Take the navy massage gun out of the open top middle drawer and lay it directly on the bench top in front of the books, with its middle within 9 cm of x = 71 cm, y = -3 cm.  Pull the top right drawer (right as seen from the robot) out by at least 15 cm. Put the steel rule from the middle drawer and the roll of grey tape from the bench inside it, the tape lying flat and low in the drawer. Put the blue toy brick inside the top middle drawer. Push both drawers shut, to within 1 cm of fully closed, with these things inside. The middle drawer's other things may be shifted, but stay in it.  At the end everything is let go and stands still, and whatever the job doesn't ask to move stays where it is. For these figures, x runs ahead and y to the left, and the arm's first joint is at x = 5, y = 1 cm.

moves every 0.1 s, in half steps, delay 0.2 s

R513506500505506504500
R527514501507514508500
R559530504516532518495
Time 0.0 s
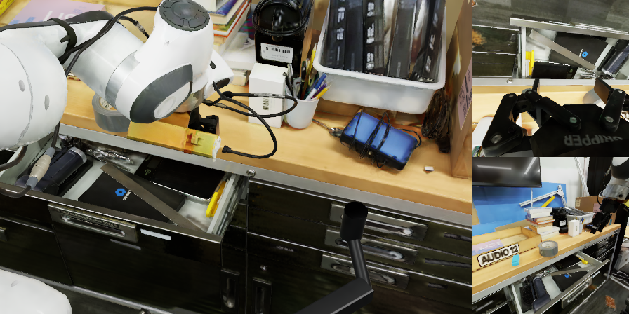C544 R472686450488596525403483515084e419589336

R589544508523546526495
R609558508529556531491
R619566509530560532495
R616564512529562531493
R614562515527560530500
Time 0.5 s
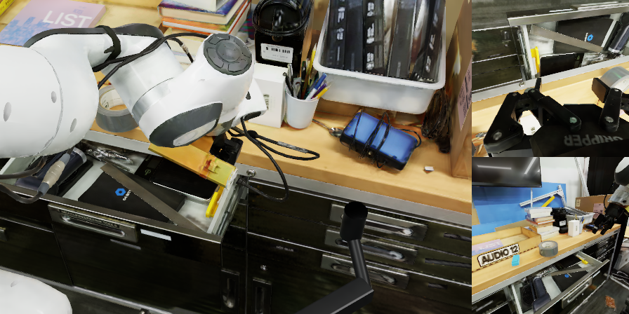C544 R486693450481588543415463537074e423589341

R611554518526558529494
R611550518524554524500
R613548517524552522494
R611548512524550522500
R611550510526548521495
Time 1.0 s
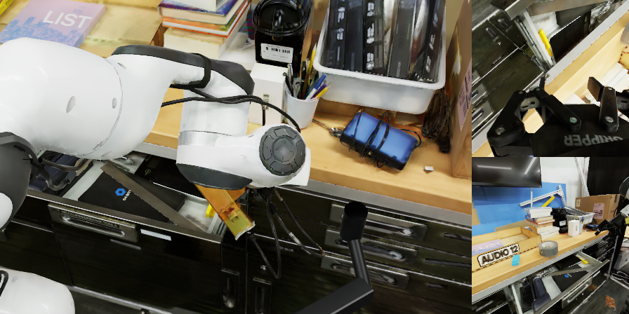C544 R504703450484574566445438556067e432589355

R614554505526548521500
R621560500531550520495
R627566492533552519500
R633574482539554516500
R634580474543554514500
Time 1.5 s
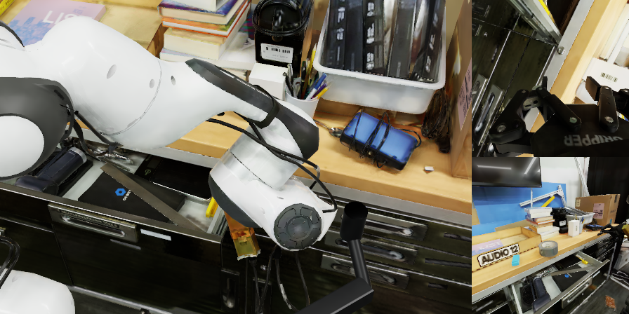C544 R522711451499555583478419554059e439594376

R627582464548554508500
R621584459552552503500
R614580451554552497500
R610578447555550493500
R602570459552546490500
